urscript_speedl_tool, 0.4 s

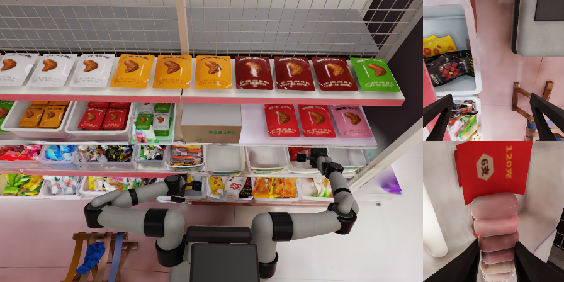R 532 1141 650, 2 75 66, 3 -66 75, 37. L -147 1192 457, 1 100 -2, -3 -2 -100, 90. Camera 1486, 0 84 54, 100 -1 0

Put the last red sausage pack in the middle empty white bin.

speedl(in_tool([-0.005, 0.018, 0.116, 0.17, -0.04, 0.03]), a=5) # right
rq_move(170) # right
speedl(in_tool([0.000, 0.000, 0.000, 0.00, 0.00, 0.00]), a=5) # left
rq_move(2) # left
